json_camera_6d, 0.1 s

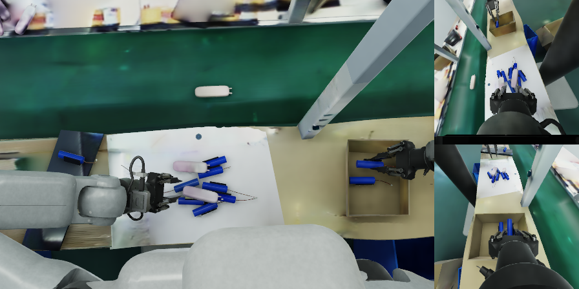R 401 50 1264, -51 12 85, 4 -99 16, 24. L -96 109 1227, 49 -1 87, -7 100 5, 37. Camera 1321, 0 -18 -98
{"right": {"position": [0.401, 0.050, 1.264], "rotation": [-0.861, -0.121, -0.494, 0.044, -0.985, 0.164], "gripper": 0.024}, "left": {"position": [-0.096, 0.109, 1.227], "rotation": [0.867, 0.088, -0.490, -0.071, 0.996, 0.054], "gripper": 0.037}}

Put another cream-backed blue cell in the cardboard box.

{"right": {"position": [0.401, 0.056, 1.296], "rotation": [-0.866, -0.121, -0.485, 0.038, -0.983, 0.177], "gripper": 0.000}, "left": {"position": [-0.058, 0.132, 1.238], "rotation": [0.849, 0.128, -0.513, -0.106, 0.992, 0.071], "gripper": 0.037}}
